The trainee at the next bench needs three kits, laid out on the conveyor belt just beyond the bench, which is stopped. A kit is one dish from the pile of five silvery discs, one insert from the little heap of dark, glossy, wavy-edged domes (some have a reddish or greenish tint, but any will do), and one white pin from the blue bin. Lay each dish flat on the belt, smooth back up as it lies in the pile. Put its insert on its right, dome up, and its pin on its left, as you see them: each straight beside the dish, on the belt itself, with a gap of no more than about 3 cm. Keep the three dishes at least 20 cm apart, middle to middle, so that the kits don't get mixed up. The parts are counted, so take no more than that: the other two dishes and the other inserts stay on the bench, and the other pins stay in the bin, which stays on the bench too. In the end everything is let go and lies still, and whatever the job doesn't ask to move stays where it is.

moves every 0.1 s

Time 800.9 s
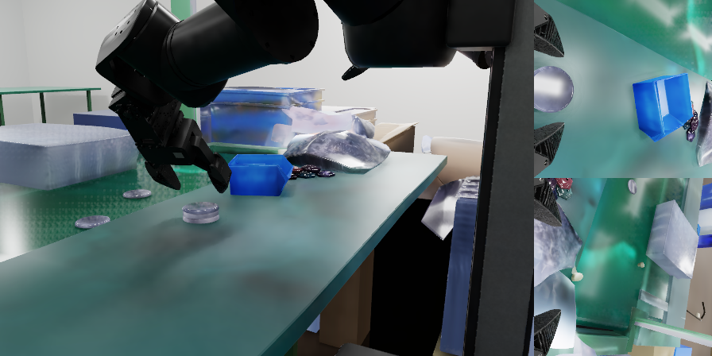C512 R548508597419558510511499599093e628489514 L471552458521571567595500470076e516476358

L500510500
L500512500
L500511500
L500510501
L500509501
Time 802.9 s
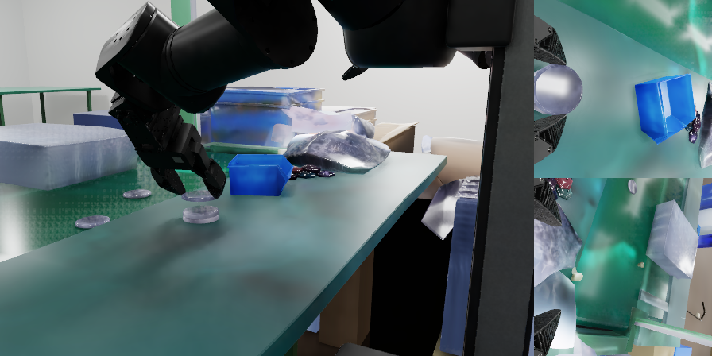C512 R548508597419558510511499599093e628489514 L471554458521571567595500470058e516477359

hold
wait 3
L500499502501500500490e500500500
L497500511503497499490e499504504
L493501523506493498490e498510509
L490502536508489497490e497515515
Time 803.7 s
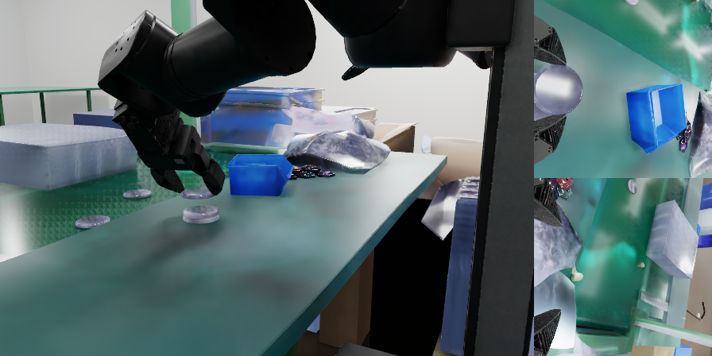C512 R548508597419558510511499599093e628489514 L469553464517567572597500477058e515480361

L487502547510487495490e494519520
L486501556512486494490e491522526
L484501563512485493490e489523531
L486501569511484492490e486523536
L488500574509485491490e483522541
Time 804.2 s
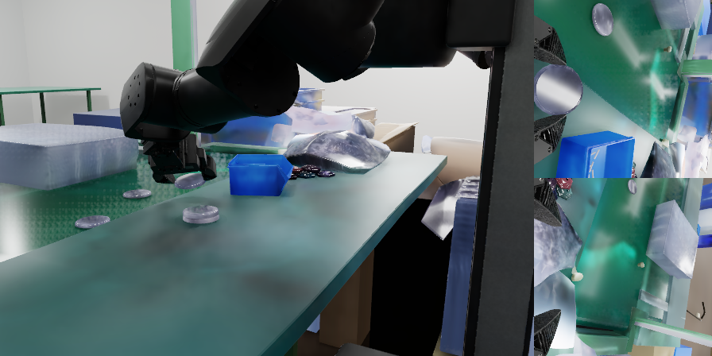C512 R548508597419558510511499599093e628489514 L460554494501550587599490504058e510490375

L493501578507487491490e480519546
L497501580505488491490e476516550
L504502578502490492490e475511552
L509503575499492493490e474506554
L513503571496494495490e473500555
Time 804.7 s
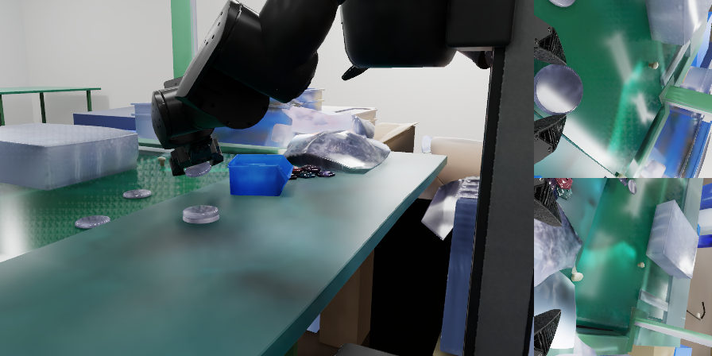C512 R548508597419558510511499599093e628489514 L460556532489547587593475525058e499495400

L515505563492496498490e473495554
L515505554490498500490e474490553
L513505545489499503490e476486549
L509504535488499506490e479483545
L506504526488499507490e482482540
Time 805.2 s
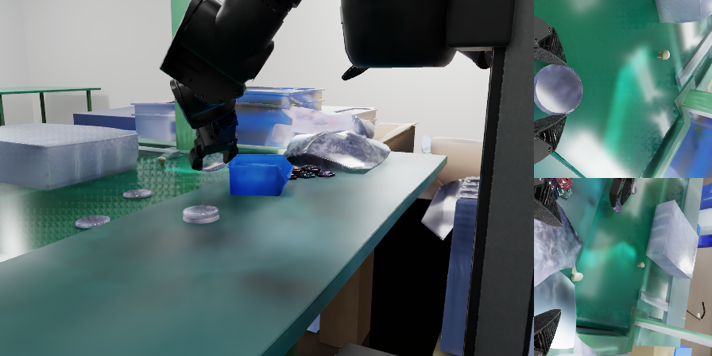C512 R548508597419558510511499599093e628489514 L465559554483563576592483535058e487490424

L501503518489500508490e485482535
L496502512490500509490e488483529
L493500507492499508490e490485524
L495499505494500506490e493488517
L496500503496500504490e496493511
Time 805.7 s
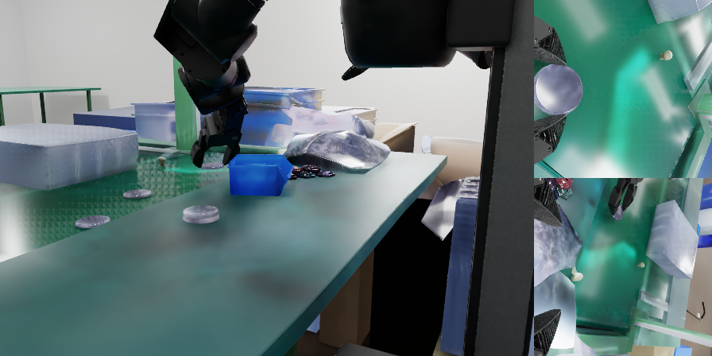C512 R548508597419558510511499599093e628489514 L463560558474571566593499538058e482483436

L498499502e499497505
hold
hold
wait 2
L499505501
L499512500
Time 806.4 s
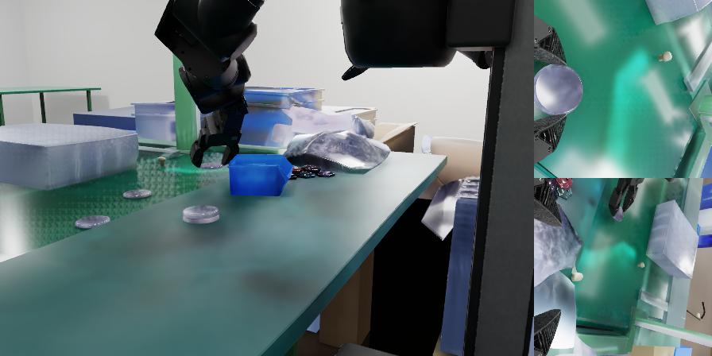C512 R548508597419558510511499599093e628489514 L462561559473571565592500538058e482483438

L501516499
L502518498
L502517500
L502513499
L502508499500500500514
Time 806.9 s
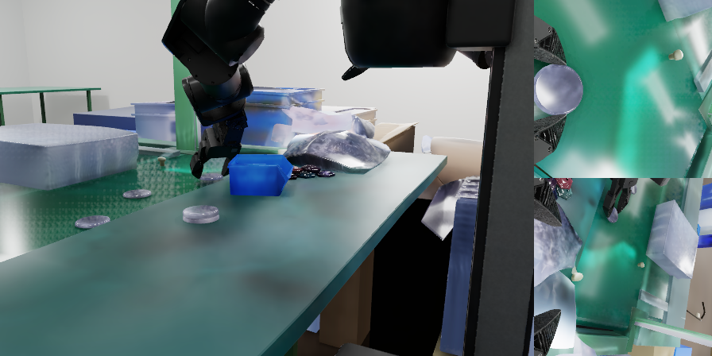C512 R548508597419558510511499599093e628489514 L462567558473571565592500538058e485484439

L501505500500500500512
L502504500500500500511
L502502500500501500505
L502496499
L501489499
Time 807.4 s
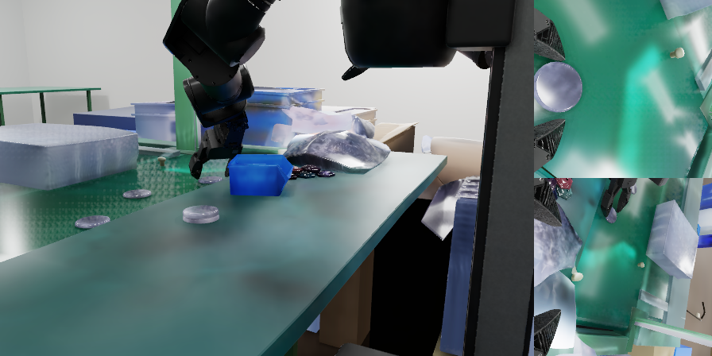C512 R548508597419558510511499599093e628489514 L463567558473571565593500538069e484484439

L499484500
L498484501
L499485500500500500460e490492497
L499484500500500500460e490492497
L498484500500500501460
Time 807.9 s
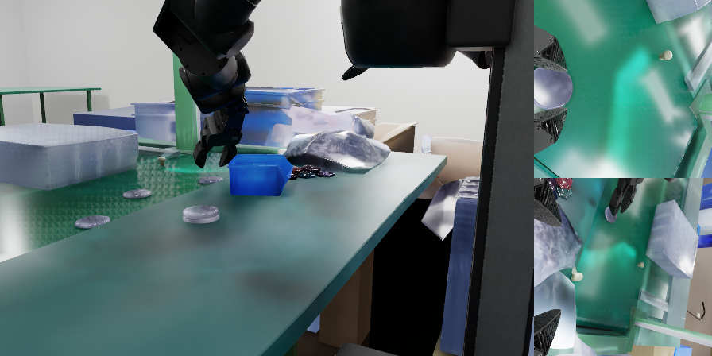C512 R548508597419558510511499599093e628489514 L463560558473571565593500538037e481481438

L499485499500500500466
L499488500500500500478
L498494500500500500488
hold
hold
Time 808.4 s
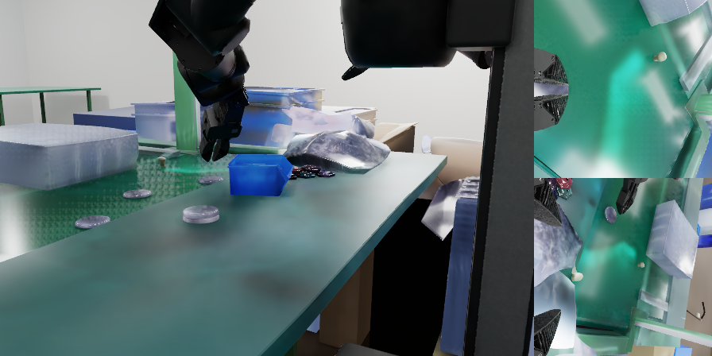C512 R548508597419558510511499599093e628489514 L463556558473571565593500538009e479480437

hold
hold
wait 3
L502497499e498499498
L506490496e493495494
L513483489499502499500e485489490
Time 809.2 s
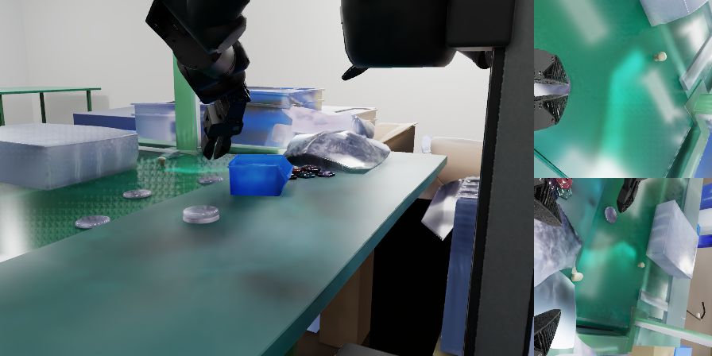C512 R548508597419558510511499599093e628489514 L465554557474572565593499538009e477478435

L521478481497504499500e479482485
L527477469494505499500e476477481
L536479456491506498500e475474478
L540483441488506497500e475471474
L542487430486507497500e477469473
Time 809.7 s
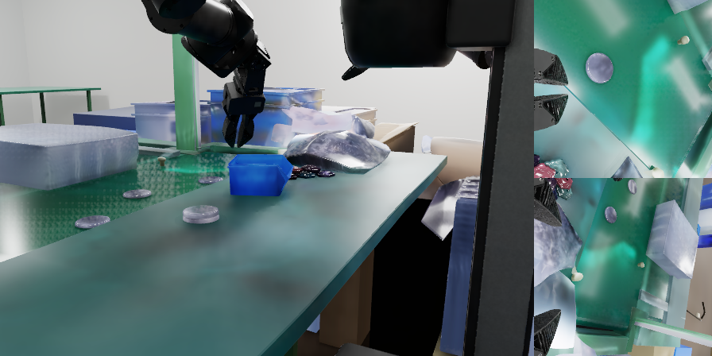C512 R548508597419558510511499599093e628489514 L483544535484582554595498531009e466467425

L540489423485507497500e480469472
L537491422484507497500e484472474
L531491429486506498500e489476478
L523492443489504499500e492482482
L513495465493502500500e496489489
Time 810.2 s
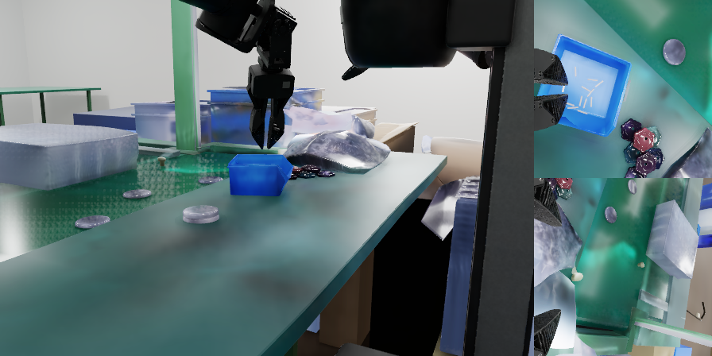C512 R548508597419558510511499599093e628489514 L499539501493594534598500522009e459455414

L504498486497501500500e498495496
L500500497
hold
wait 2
L500503502500501500500e500500502
L501507508501505500500e500500509
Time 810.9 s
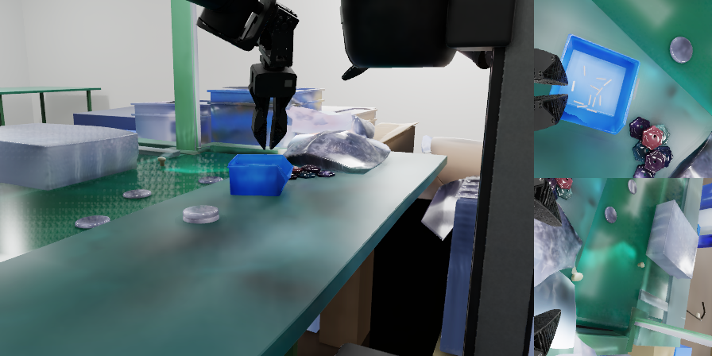C512 R548508597419558510511499599093e628489514 L500540500494594534598499520009e459454415

L503512516501510500500e500500518
L504517521500514500500e501499527
L502522523498517501500e502499533
L499525520496519502500e504498537
L497526515495518502500e505496537
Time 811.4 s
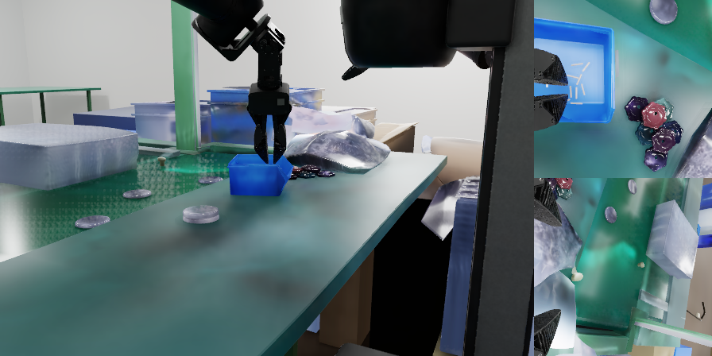C512 R548508597419558510511499599093e628489514 L501550509503595531600500491009e460453428

L493524510493517502500e507495535
L490521505491515502500e508495534
L488516503492511503500e508496529
L489512501493508503500e507496522
L493507500495505502500e505498515
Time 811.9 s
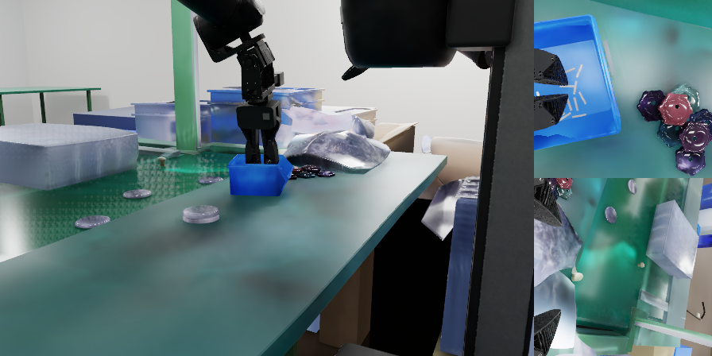C512 R548508597419558510511499599093e628489514 L497559510506598517595500470009e463451441

L496502502e502499506
L499500502
L500500501
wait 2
L500503501
L500507501
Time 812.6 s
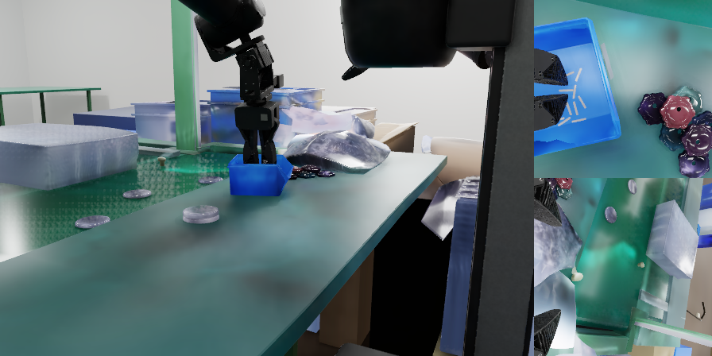C512 R548508597419558510511499599093e628489514 L496559511505599516595500469009e464452443

L501508500
L501508499
L501506499
L501505499e502509496
L501505499e502510496
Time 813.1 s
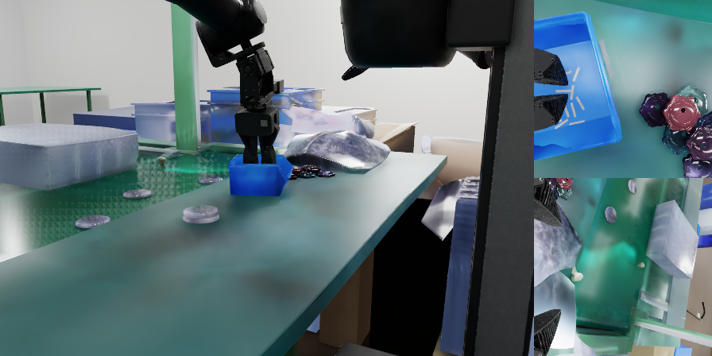C512 R548508597419558510511499599093e628489514 L496562511505599516595501468009e465454443

L502505499
L501505499
L501505498500499499492
L501504498500499500492
L502504497
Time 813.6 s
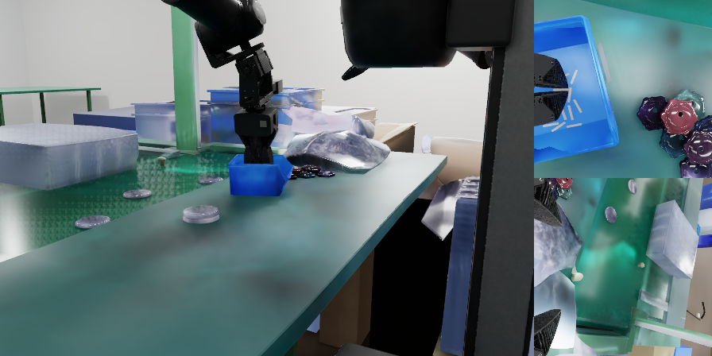C512 R548508597419558510511499599093e628489514 L496562512504598517595501469001e465455442

L503504496
L503504496
L503504496
L503498496
L503492496
L502489497
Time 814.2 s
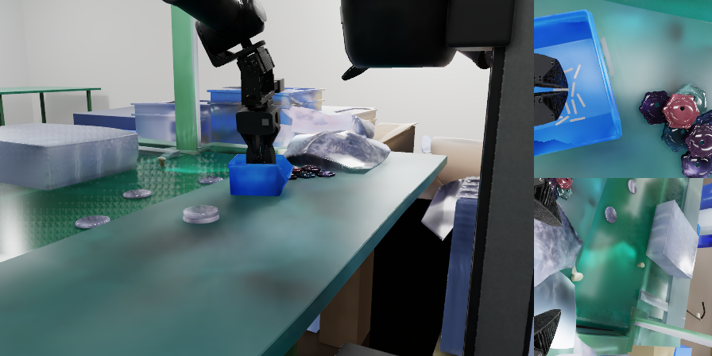C512 R548508597419558510511499599093e628489514 L497561511505599516595500469001e465455442

L498492501
L499498500
hold
hold
L494486507502498499500e497493498
L484453524506492498500e491478495
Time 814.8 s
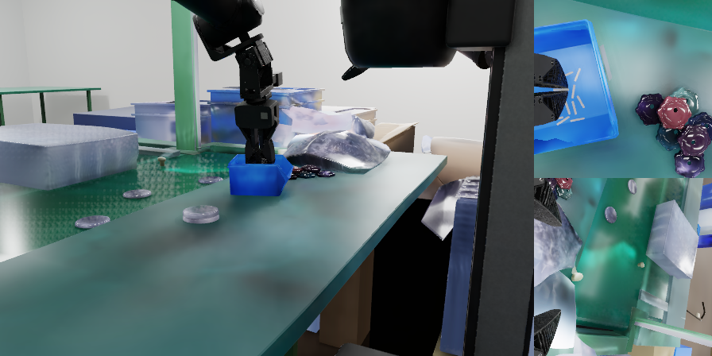C512 R548508597419558510511499599093e628489514 L496555512506598518596499472001e464452441

L475425539510488497500e487467493
L477432536510491498500e490471494
L488465517505496500500e496485497
L497492503
hold
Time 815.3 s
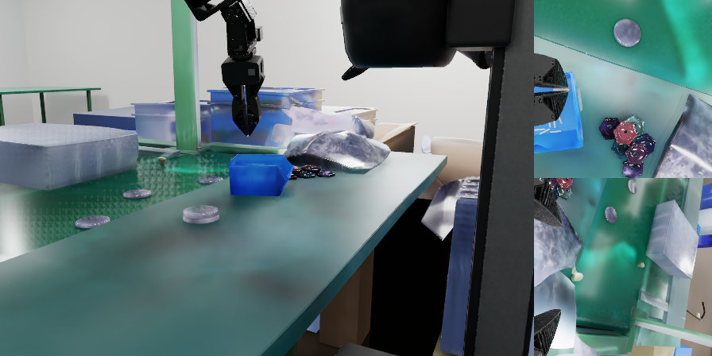C512 R548508597419558510511499599093e628489514 L489535523506596528598499482001e460444439

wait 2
L497505505501499499500e501503501
L487516520505493498500e503510502
L472532536509487496500e506520502
L458545541512485496500e509529502
L448552538513486498500e511534501
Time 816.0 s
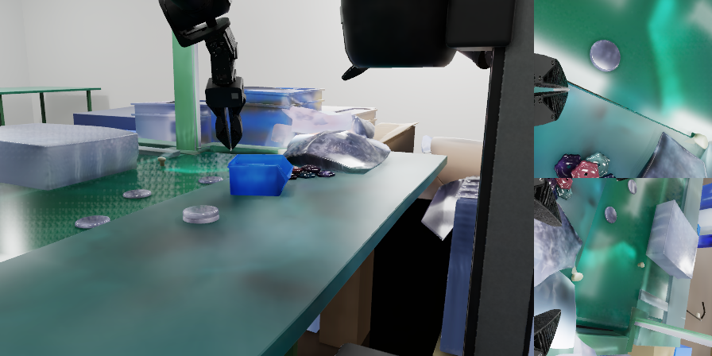C512 R548508597419558510511499599093e628489514 L475548539504590544600497498001e463451440

L447553527512490500500e513534501
L454549516511494502500e513531500
L466540506508497503500e512525499
L481527499504500502500e508516500
L494511498e504507500
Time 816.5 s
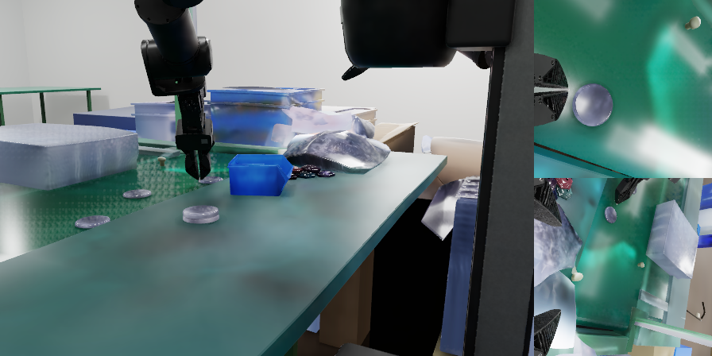C512 R548508597419558510511499599093e628489514 L458566546498582557600500504001e468463440

L499502500
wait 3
L500502500
L500503500
L500504500500499500514
L500504500500500500509
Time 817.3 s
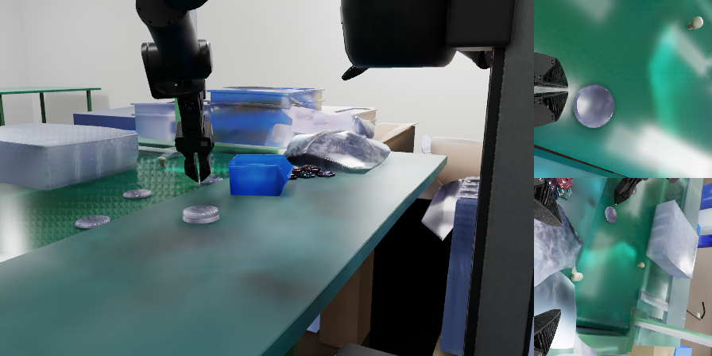C512 R548508597419558510511499599093e628489514 L457567546498582557600500504003e468464440

L500503500500500500506
hold
L500495500
L500488500
L499486501
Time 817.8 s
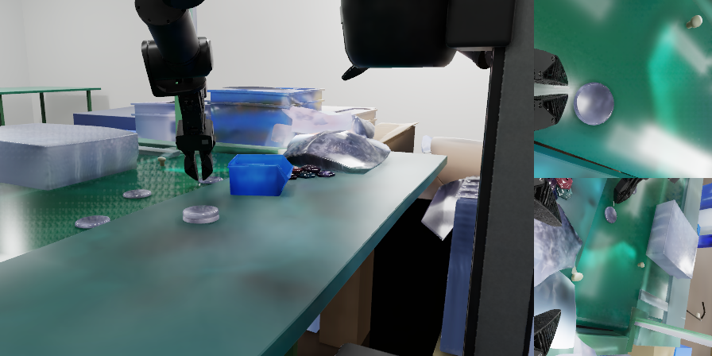C512 R548508597419558510511499599093e628489514 L458565546498582557600500504008e468463439

L497491501
L498497500
L498499500
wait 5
L501497501e499499500
L506491504501498500500e497496498
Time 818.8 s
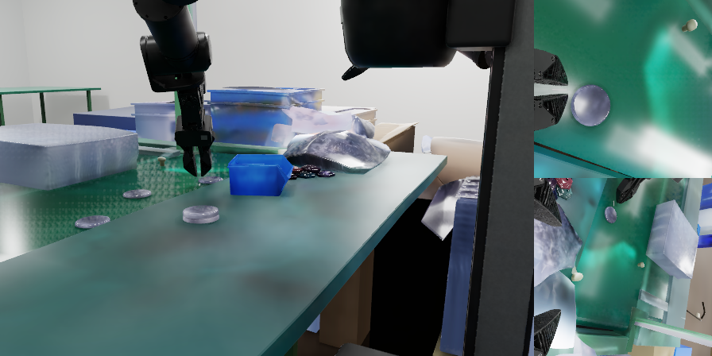C512 R548508597419558510511499599093e628489514 L458563546497582557600500505008e466461439

L514482507503496499500e494491496
L521475507504496498500e492487495
L526472502503495498500e490484493
L530470495501493498500e490482492
L535472486498492497500e490480491
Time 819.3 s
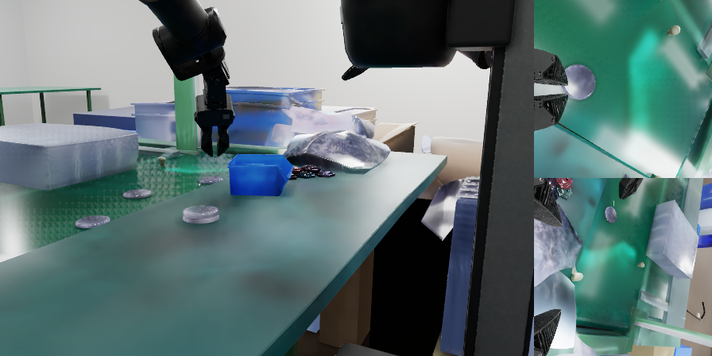C512 R548508597419558510511499599093e628489514 L469550547492580559598496518008e462454436

L536475475495492497500e490479491
L536479465492492497500e490478490
L535482456490493497500e491478489
L532485450488494498500e492480489
L527489448487494499500e494482490
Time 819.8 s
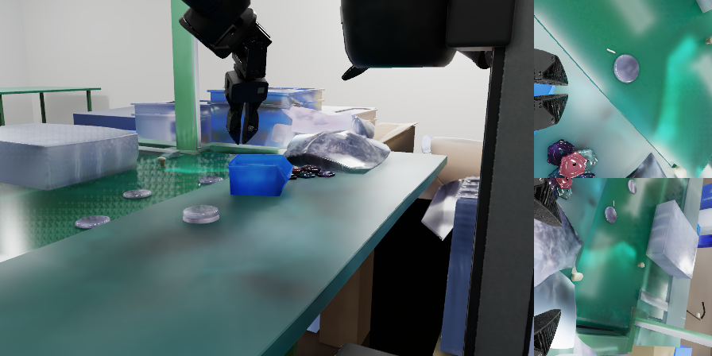C512 R548508597419558510511499599093e628489514 L485540526488590542594496534008e458444431

L523491453488496499500e495485492
L517493462491498500500e497488493
L509495477495499500500e498493496
L504499490e499497498
L500500497
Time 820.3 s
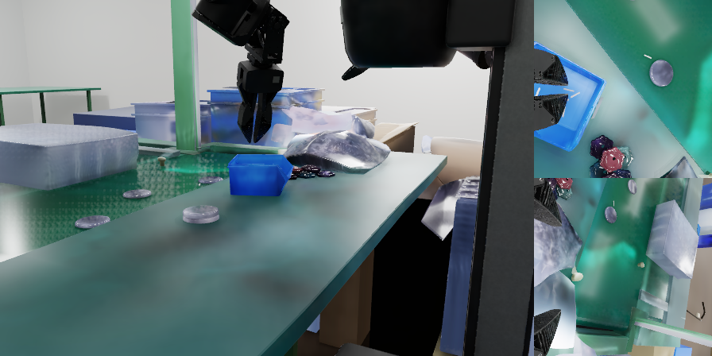C512 R548508597419558510511499599093e628489514 L491538513488594532593500538008e457441429

hold
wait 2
L501523500499499500500e503508508
L501564500499498500500e509523521
L503576496e512528523
L503546491e507517512
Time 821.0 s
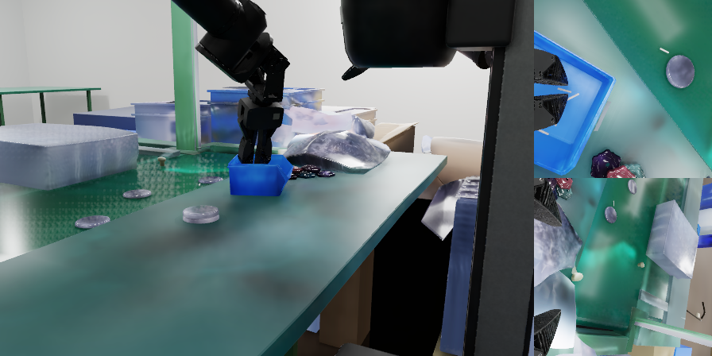C512 R548508597419558510511499599093e628489514 L491557512487594531592500540008e459447434

L501512497
L501500502
L501500502
L501500502
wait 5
L500504500
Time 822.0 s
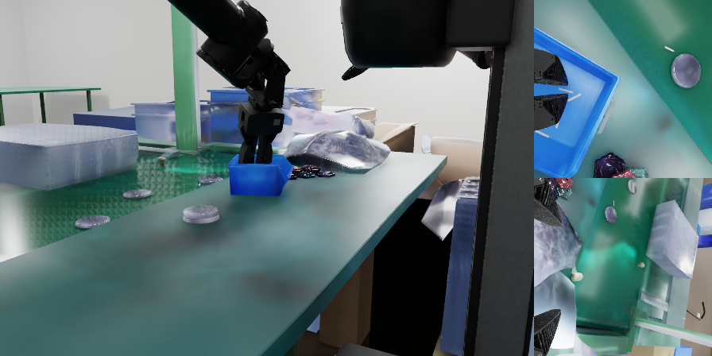C512 R548508597419558510511499599093e628489514 L491559512487594531592500539008e460448435

L500507500
L501508499
L501508498
L500505498
L500505498e501508495
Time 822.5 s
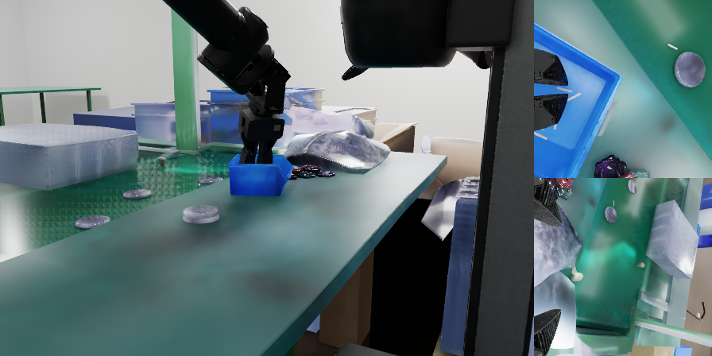C512 R548508597419558510511499599093e628489514 L492562513487594531592500539008e461450435

L500505499e501509495
L499505499
L499505497
L499505496500500500492
L499504496500500500492
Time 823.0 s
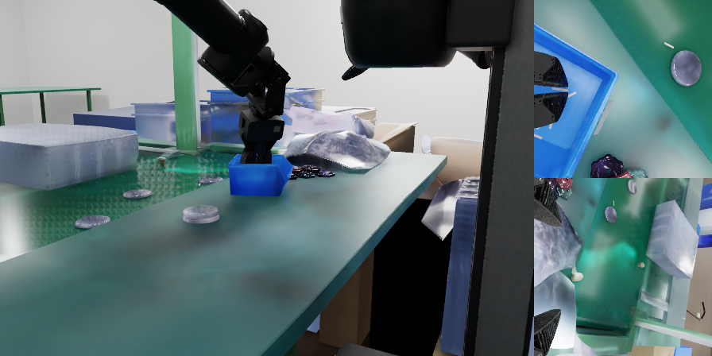C512 R548508597419558510511499599093e628489514 L491562514487594532592500539003e461452434

L500505495
L501504494
L501504494
L501504494
L501498494
L501492494
L500489496
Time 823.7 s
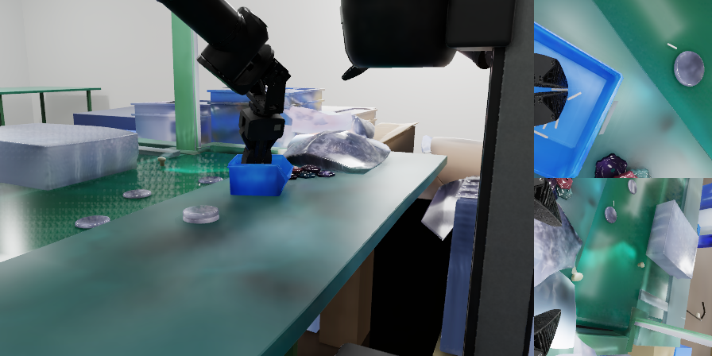C512 R548508597419558510511499599093e628489514 L492561512487594532592499539001e460451434

L499492500
L499497499
L499500498
L499500498
L499500498
L499500498
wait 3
L498481501500499500500e497489498
L497439504e490466491
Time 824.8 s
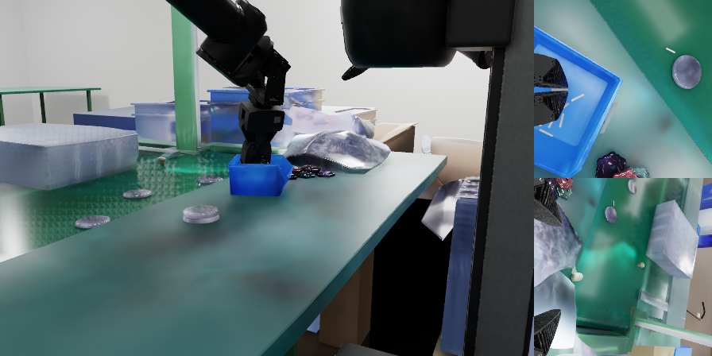C512 R548508597419558510511499599093e628489514 L491554511487595529592500540001e459447432

L498404507e487447485
L500414507503502501500e491453486
L500458504503502501500e496477492
L500490501
hold
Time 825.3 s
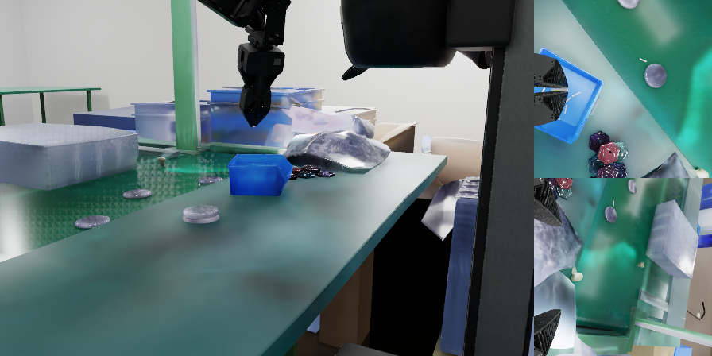C512 R548508597419558510511499599093e628489514 L491529512487594532592500539001e456433428

hold
hold
L497501503500499500500e500501501
L487506508501497499500e500504501
L474513515502494499500e501509501
L460521519502490499500e501513502
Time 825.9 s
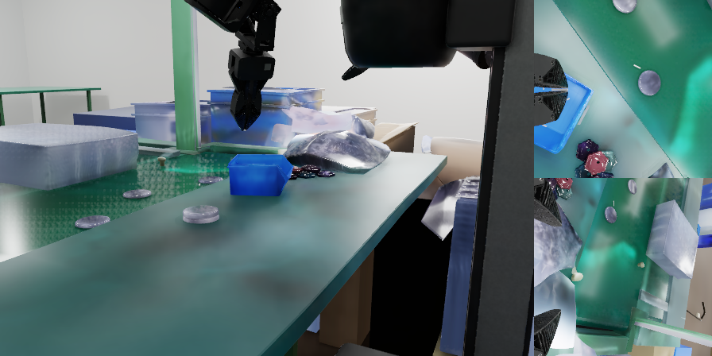C512 R548508597419558510511499599093e628489514 L484533516486593533590498544001e456435428

L450527520502488499500e502517503
L440532517503486500500e503520503
L433536511502485501500e504522502
L428539503501485501500e505523502
L427540495501486501500e505523502
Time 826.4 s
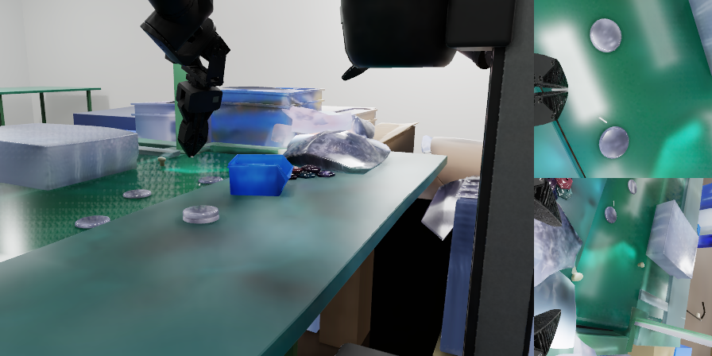C512 R548508597419558510511499599093e628489514 L456547522479592533578496562001e458444429

L428539486501486502500e505521501
L434536479500487503500e506520501
L442533475499489503500e506519501
L453528475498491502500e505516501
L466520480499493501500e504512501
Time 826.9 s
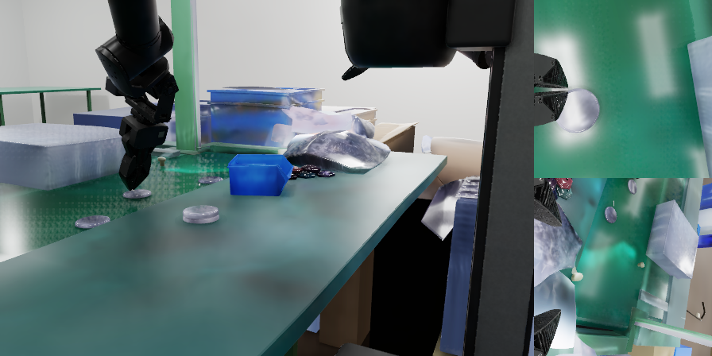C512 R548508597419558510511499599093e628489514 L422565511468591527563500578001e460453429

L481511488500496501500e503507501
L493505496e501503501
L499502499
hold
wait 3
L501502501
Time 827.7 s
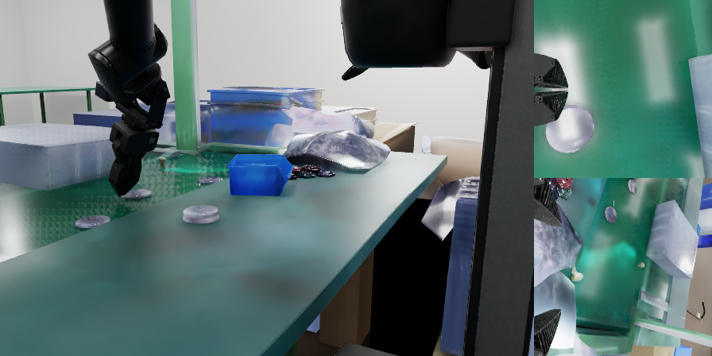C512 R548508597419558510511499599093e628489514 L419567509467591526561500579001e461455429

L501504501
L500504500500500500514
L500504500500500500509
L499502500500500500506
hold
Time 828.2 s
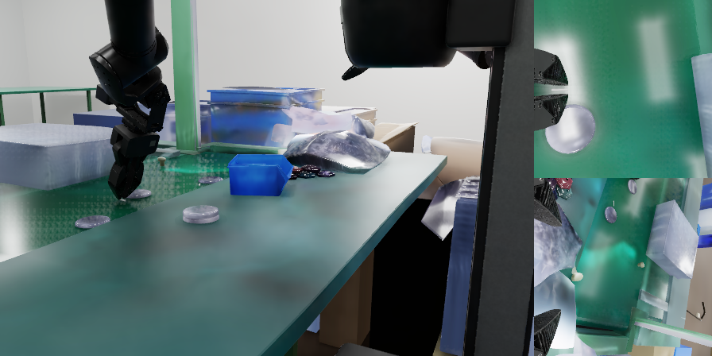C512 R548508597419558510511499599093e628489514 L419568509467591526561500579008e461455430

L500494500
L500488500
L499486500
L498491500
L499497500
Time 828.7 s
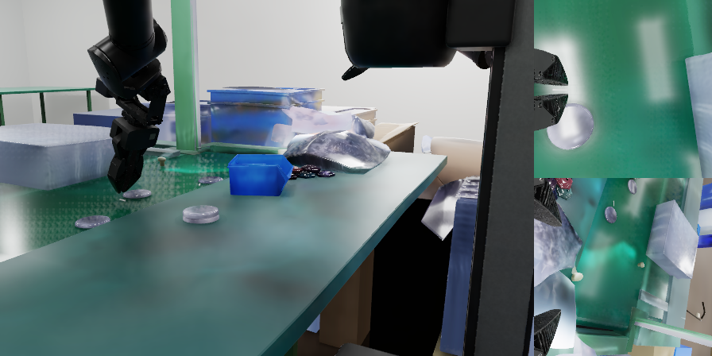C512 R548508597419558510511499599093e628489514 L419565509467591526561500579008e460453428

hold
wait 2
L504497503e500499501
L517493512500502500500e499497502
L537487523501505499500e499494504
L556481531501507498500e499492506
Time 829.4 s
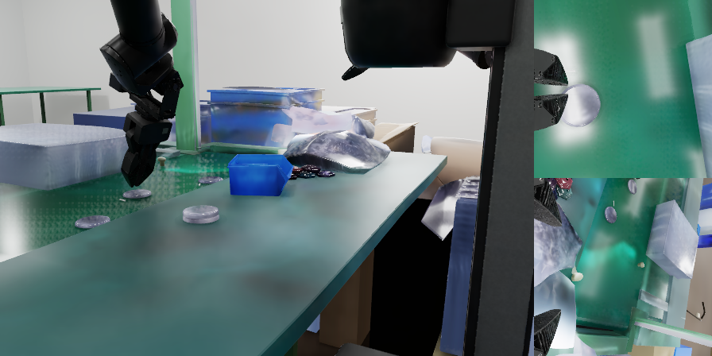C512 R548508597419558510511499599093e628489514 L428561514468591527564500577008e460452429

L571477531501509498500e498490507
L582473527500510498500e498489507
L588471517499511497500e498488507
L589469507499512497500e498488506
L583469496498511498500e498488506
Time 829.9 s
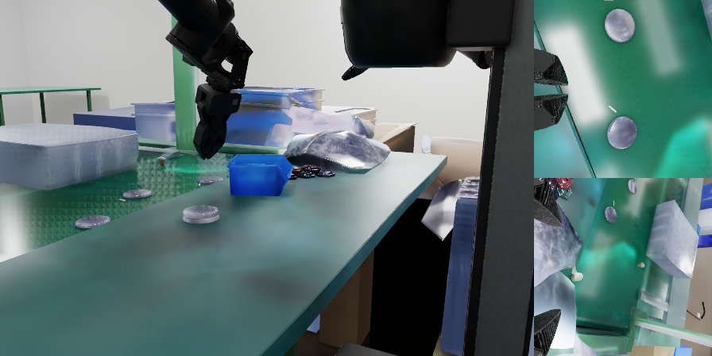C512 R548508597419558510511499599093e628489514 L468547523476592530575498566008e459446432

L575472488497510498500e499489507
L562477485497509499500e500491506
L545482485497507500500e500493505
L528489489498505499500e500495503
L512495496e500498501
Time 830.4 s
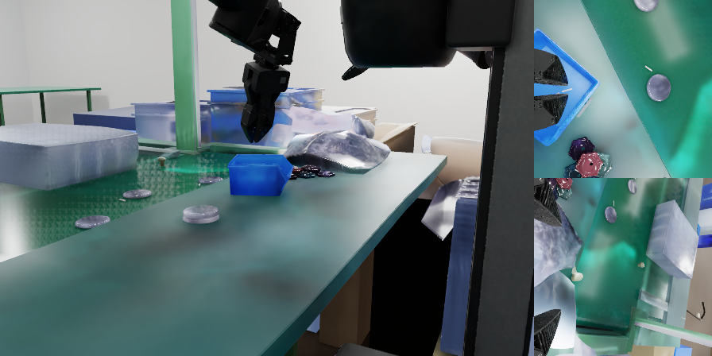C512 R548508597419558510511499599093e628489514 L492538517481594528582500557008e459443434

L502499499
hold
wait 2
L499522501e504512504
L499562501500499500500e512533510
L502575496e515539512
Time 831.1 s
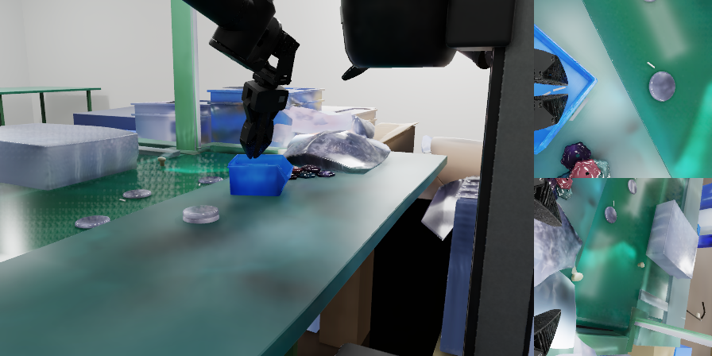C512 R548508597419558510511499599093e628489514 L491552518481594529582499557008e460449436

L505546491e510523507
L502513497
L500500502
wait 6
L500506500
L500512500
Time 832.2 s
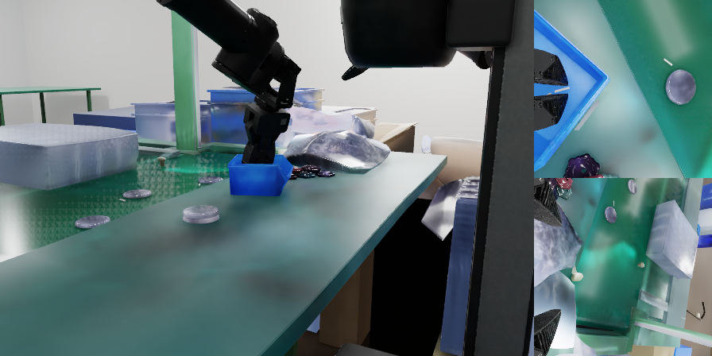C512 R548508597419558510511499599093e628489514 L492560517481594528582500557008e463454437

L501513499
L501511498
L501506499500500500492e502508497
L501505497499500500492e502507497
L502504495
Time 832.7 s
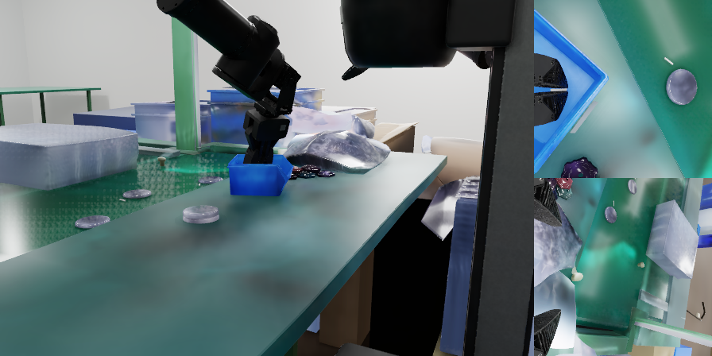C512 R548508597419558510511499599093e628489514 L491562518480594529582500557001e464456437

L503504495
L503503495
L503503495
L503497495
L503491495
L501486497
L499484500e497498493
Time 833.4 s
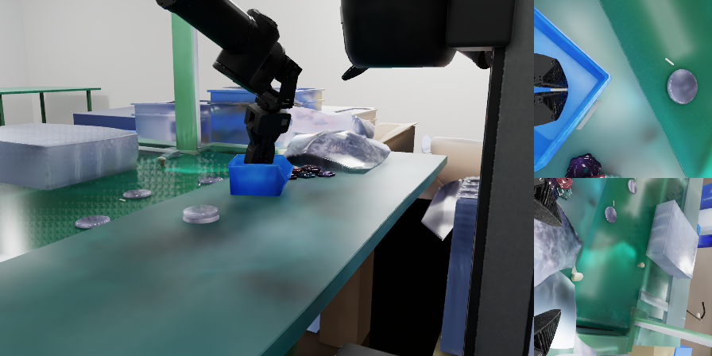C512 R548508597419558510511499599093e628489514 L492559516481594528582500557001e463455437

L500485499e497499492
L501487500
L501487499
L499485499
L499484499
